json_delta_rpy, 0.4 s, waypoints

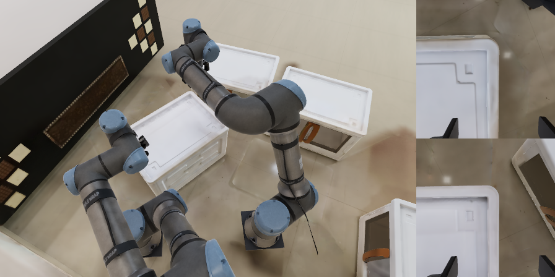R 686 -11 423, 0 -1 -100, 58 -82 1, 88. L 274 264 425, 13 9 -99, -58 82 0, 87. Camera -192 -31 1280, 53 -2 -85, -6 -100 -2

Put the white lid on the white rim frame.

{"right": {"position": {"x": -0.1, "y": -0.6, "z": 2.7}, "rotation": {"roll": 0.0, "pitch": -0.3, "yaw": 0.1}}, "left": {"position": {"x": 0.8, "y": 0.2, "z": 1.1}, "grip": 1.00}}
